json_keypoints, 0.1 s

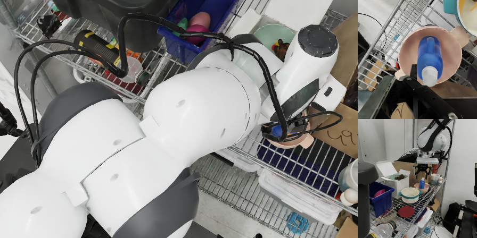R 678 -214 123, 8 -5 -100, 74 68 3, 70. Camera 183 -235 1110, 31 21 -93, 56 -83 0
{"arm": {"points": [668.1, -208.7, 242.0, 644.6, -244.5, 121.3, 710.7, -183.8, 123.8]}}

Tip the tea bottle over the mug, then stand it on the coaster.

{"arm": {"points": [636.5, -170.7, 253.0, 618.2, -199.1, 129.3, 687.9, -142.2, 139.0]}}
